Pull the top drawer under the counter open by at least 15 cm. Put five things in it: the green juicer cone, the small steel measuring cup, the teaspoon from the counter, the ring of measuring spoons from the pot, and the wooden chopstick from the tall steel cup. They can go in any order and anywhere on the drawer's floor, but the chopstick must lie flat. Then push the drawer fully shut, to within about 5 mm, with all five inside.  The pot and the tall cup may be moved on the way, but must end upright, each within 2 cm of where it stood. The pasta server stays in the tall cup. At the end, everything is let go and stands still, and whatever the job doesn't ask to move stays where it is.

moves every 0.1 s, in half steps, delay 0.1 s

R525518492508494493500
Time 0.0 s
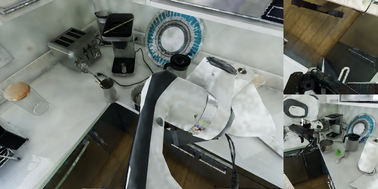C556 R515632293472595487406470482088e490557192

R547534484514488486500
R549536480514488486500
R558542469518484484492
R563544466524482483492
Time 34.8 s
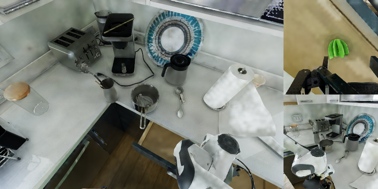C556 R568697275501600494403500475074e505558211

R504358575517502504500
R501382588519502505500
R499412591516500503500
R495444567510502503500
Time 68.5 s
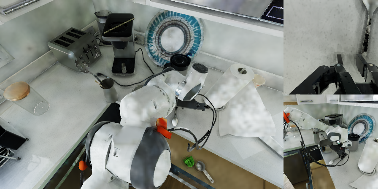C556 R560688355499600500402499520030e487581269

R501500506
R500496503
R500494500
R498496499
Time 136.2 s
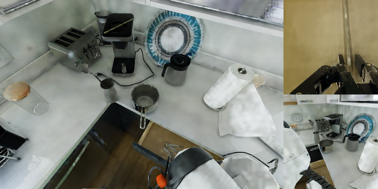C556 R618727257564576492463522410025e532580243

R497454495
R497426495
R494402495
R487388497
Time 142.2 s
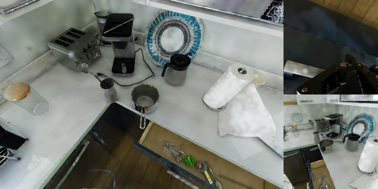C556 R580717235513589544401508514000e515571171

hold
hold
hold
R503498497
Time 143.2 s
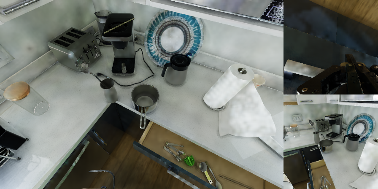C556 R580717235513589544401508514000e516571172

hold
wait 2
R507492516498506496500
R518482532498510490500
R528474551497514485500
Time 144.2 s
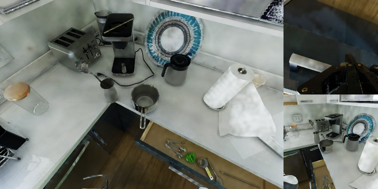C556 R584714241523589539404516521000e519570178

R556476586505504491500
R564482587505502494500
R560490572505504497500
R567492577504504498500
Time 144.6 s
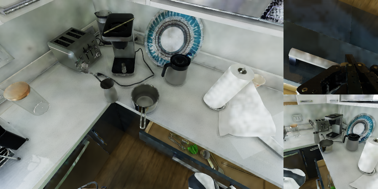C556 R589712252527588538404519522000e525570186

R572490583504504498500
R566490574
R571490580
R573490584
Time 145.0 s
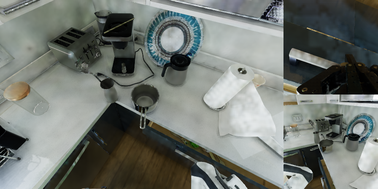C556 R594712262527588538405520522000e530571194

R568490575
R566490574
R563490566
R554490551
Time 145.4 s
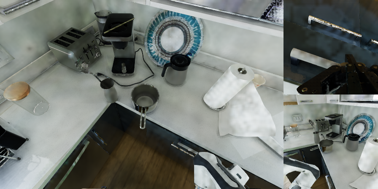C556 R600711272528588538405520522000e533572202

R551492546
R547492540
R542496537
R540492537
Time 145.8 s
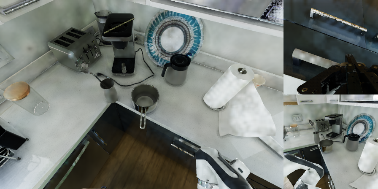C556 R604711276528588538405520523000e534572207

R540488543
R542484547507500498500
R544484551507500498500
R547482556507500498500
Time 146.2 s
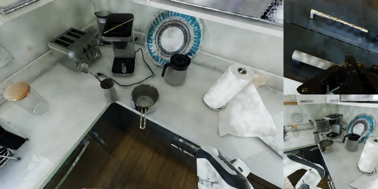C556 R604713276527589537405520523000e535573209

R549480560507500498500
R549478560508500496500
R546474560508500496500
R545472559509500495500
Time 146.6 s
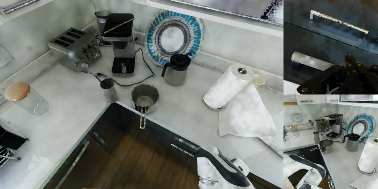C556 R605714276526589536404519523000e535573210

R545472559509500495500
R545472559509500495500
R545472559509500495500
R545472559509500495500
R545472559509500495500
R545472559509500495500
R539472531509500495500
R533472506509500495500
R527470476509500495500
R519472448509500495500
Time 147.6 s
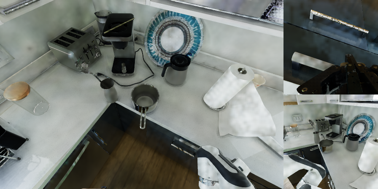C556 R605713276526589537405519523000e535573209

R513480436507498495500
R496462422503498497517
R478444416501496498517
R468406431500494500540
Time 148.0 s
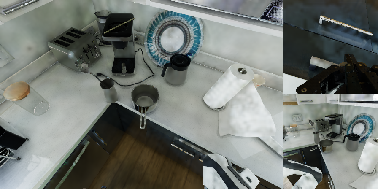C556 R607708267529587539406520526008e531571199

R464378440497494500532
R461364446492494501540
R457360448489496501540e314432499
R458376451489498504540e331452493
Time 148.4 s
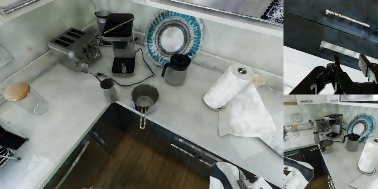C556 R605690262530585543405521525044e515563191

R459382452491500505539e344468477
R468408457492500504530e380482473
R479432462495502503520e412490473
R484456472497502503511
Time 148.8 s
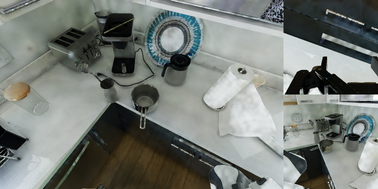C556 R602677258529587539405521523082e499558192

R485476483
R485488493
R485490496
R487490497
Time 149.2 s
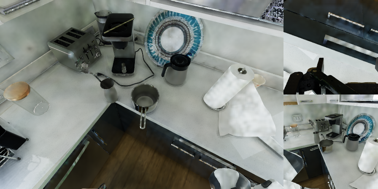C556 R602674256529588538405522524088e494557192

R490490497
R491490498
R493492499
R497496500
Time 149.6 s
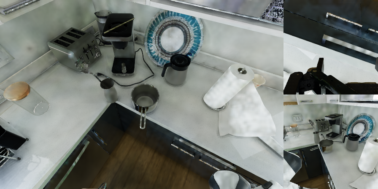C556 R600673255528588539405520524088e493558190

hold
hold
R503504500
R503504500
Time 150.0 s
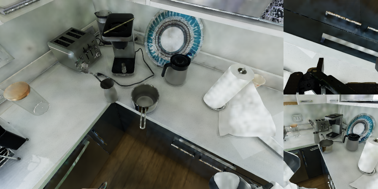C556 R600672255528587540405520524088e492558188

R503504500
R503504500
R503504500
R503504500
R503504500
R503504500
R503502500
hold
R504498501
R504498501
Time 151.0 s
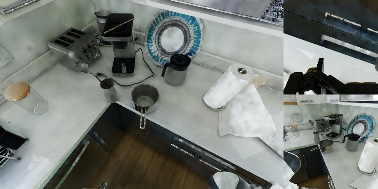C556 R599673255528588539405520523088e492558189

R504498501
R504498501
R504498501
R504498501
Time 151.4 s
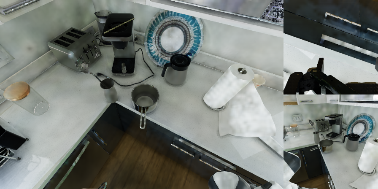C556 R600673255528588539405520523088e492558189

hold
hold
hold
hold
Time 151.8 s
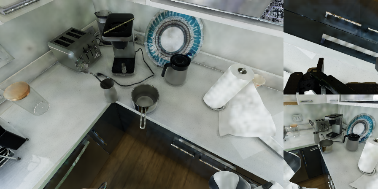C556 R600673256528588539405520523088e492558189

hold
hold
hold
hold
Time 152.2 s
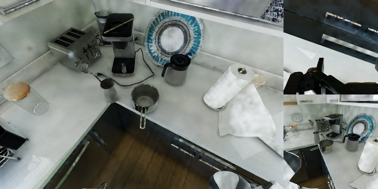C556 R600673256528588539405520523088e492558189

done
